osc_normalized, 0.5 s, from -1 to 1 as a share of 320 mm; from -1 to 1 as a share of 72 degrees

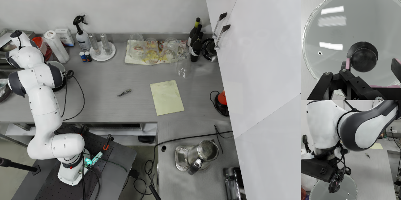R 475 532 168, 1 1 -100, 94 35 1, 68. Camera -43 -504 1328, 42 16 -89, 35 -93 0

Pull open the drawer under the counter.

[0.000, -0.001, 0.152, 0.000, 0.000, 0.001, -0.54]
